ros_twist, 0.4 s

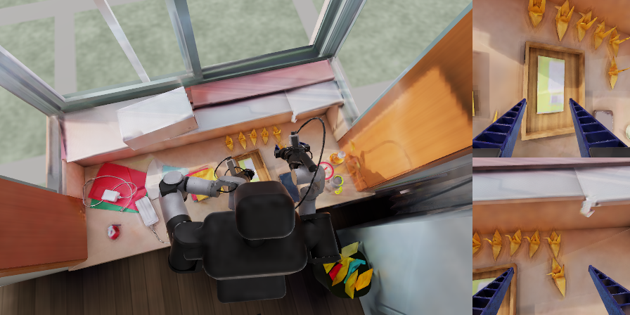R 437 -235 195, 80 9 -60, 12 -99 1, 103. L 323 -4 128, 56 -13 -82, 27 -91 33, 62. Camera 0 49 1330, 32 -2 -95, -8 -100 -1

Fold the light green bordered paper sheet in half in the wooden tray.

right_twist: {linear: {x: 0.000, y: 0.000, z: 0.000}, angular: {x: 0.00, y: 0.00, z: 0.00}}
right_gripper: {position: 0.103}
left_twist: {linear: {x: -0.002, y: -0.002, z: 0.004}, angular: {x: -0.01, y: 0.01, z: -0.01}}
left_gripper: {position: 0.065}
